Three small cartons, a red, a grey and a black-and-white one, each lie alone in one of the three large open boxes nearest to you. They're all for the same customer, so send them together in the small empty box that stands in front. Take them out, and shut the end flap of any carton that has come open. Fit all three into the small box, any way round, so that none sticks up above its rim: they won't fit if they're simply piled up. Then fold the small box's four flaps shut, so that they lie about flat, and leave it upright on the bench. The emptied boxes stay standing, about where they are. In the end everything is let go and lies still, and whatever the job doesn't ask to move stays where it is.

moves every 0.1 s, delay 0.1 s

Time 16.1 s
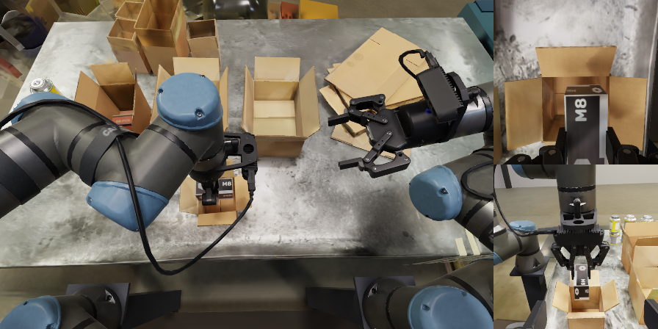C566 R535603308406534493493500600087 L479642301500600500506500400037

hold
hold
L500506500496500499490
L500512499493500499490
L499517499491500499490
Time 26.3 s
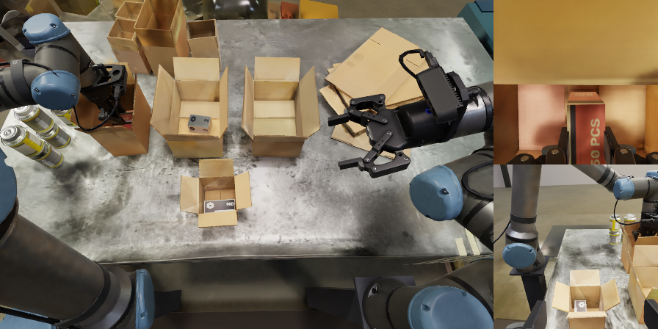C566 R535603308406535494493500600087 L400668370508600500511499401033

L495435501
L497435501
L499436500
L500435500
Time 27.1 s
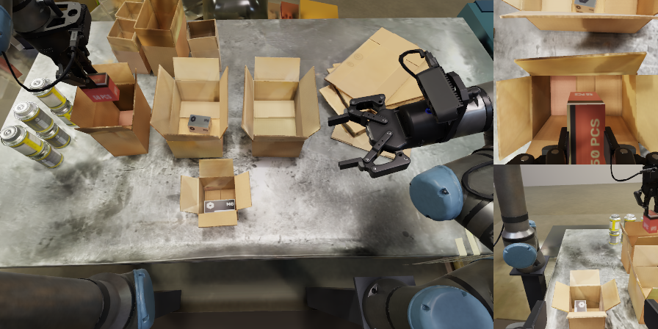C566 R535603308406535494493500600087 L401624368508599512509511401033

L541462470507502501490
L541463469503500501490
L542464468
L541463468
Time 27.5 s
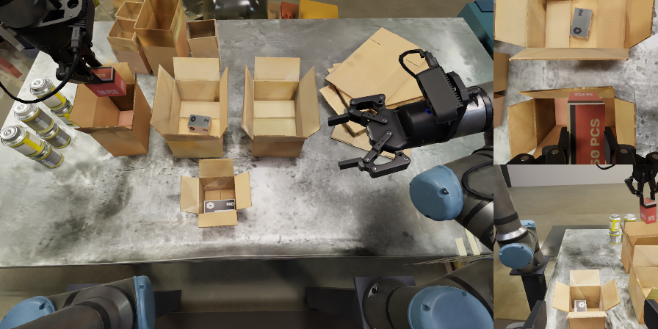C566 R535603308406535494493500600087 L415610357507598520506520402033

L526476480
L511489491
hold
hold
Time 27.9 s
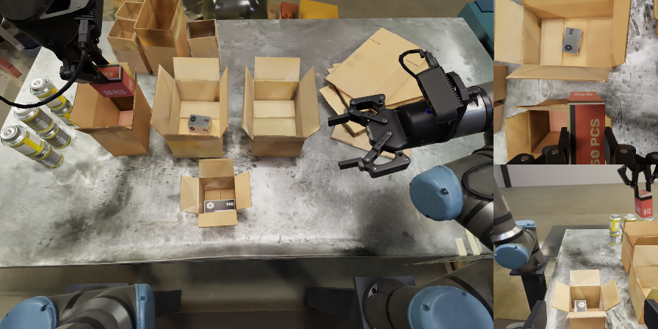C566 R535603308406535494493500600087 L424602350507598520506520402033

L508503498
L528514491
L557529479
L580542464499500500490
L592549449
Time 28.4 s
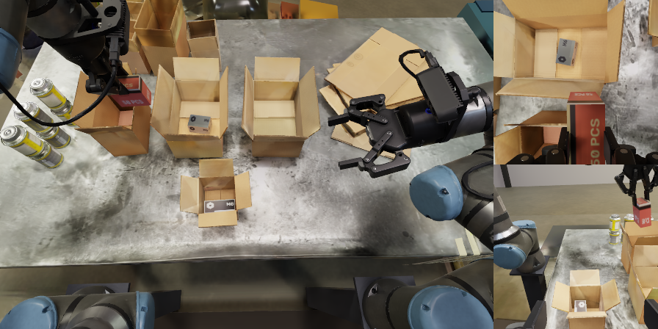C566 R535603308406535494493500600087 L436609345507598520507520402033

L591553436
L583552428
L568547428
L550537438501500500490
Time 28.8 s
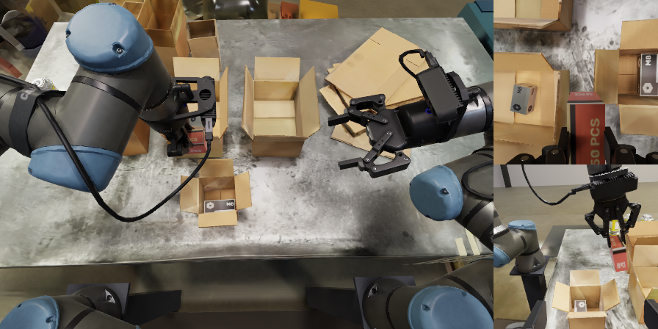C566 R535603308406535494493500600087 L468628322506598519507519402033

L529524458
L512510481
L503502495
hold
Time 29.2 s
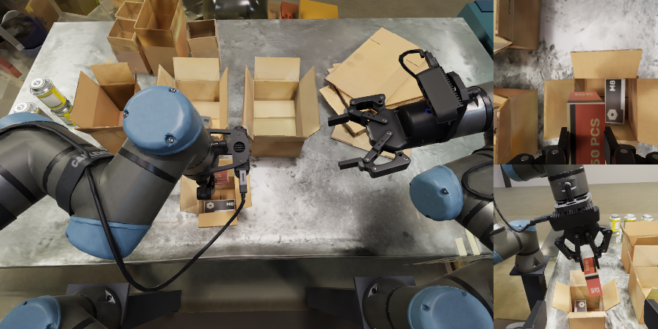C566 R535603308406535494493500600087 L478636308506598520507520402033

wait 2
L500506500
L500512499
L500517499
L500517499
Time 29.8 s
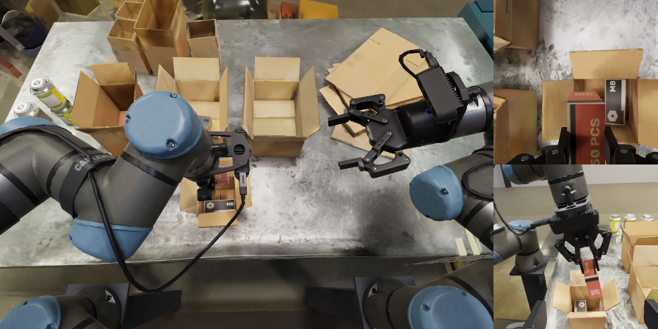C566 R535603308406535494493500600087 L478638308507598520507520402033

L500517499500499500490
L500512499
L500512499
L500513500
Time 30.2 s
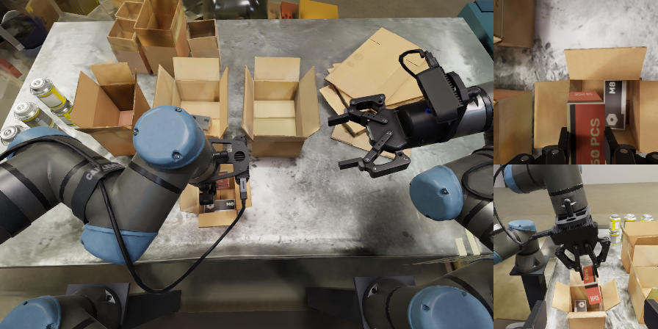C566 R535603308406535494493500600087 L478643308506598521508520402033

L500517500
L501513500
L500514500
L500515501
